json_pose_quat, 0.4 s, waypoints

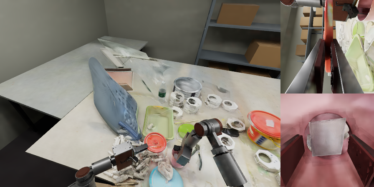R 444 -234 53, 6 13 -99, 90 -45 0, 51. L 419 -29 208, 43 -90 -1, -1 1 -100, 5. Base. Camera 57 -1 838, 78 0 -62, 1 -100 1
{"right": {"position": [0.444, -0.234, 0.053], "rotation": [0.037, -0.848, -0.525, -0.060], "gripper": 0.051}, "left": {"position": [0.419, -0.029, 0.208], "rotation": [0.155, -0.158, 0.693, -0.686], "gripper": 0.005}, "base": [0.000, 0.000, 0.000]}

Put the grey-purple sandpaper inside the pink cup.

{"right": {"position": [0.444, -0.236, 0.114], "rotation": [0.036, -0.848, -0.525, -0.065], "gripper": 0.050}, "left": {"rotation": [0.152, -0.158, 0.694, -0.686], "gripper": 0.000}}
